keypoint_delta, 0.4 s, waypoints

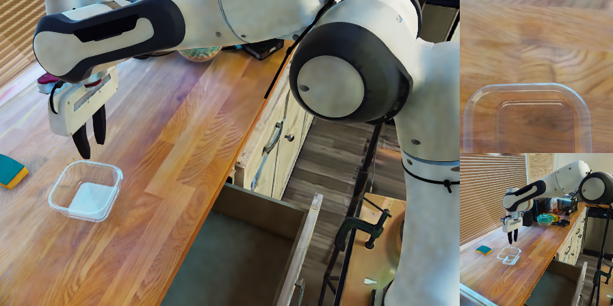R -277 634 571, -6 97 -24, 23 25 94, 53. Camera 928, 0 75 66, 100 0 0

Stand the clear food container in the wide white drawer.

R503558490502502506497499499
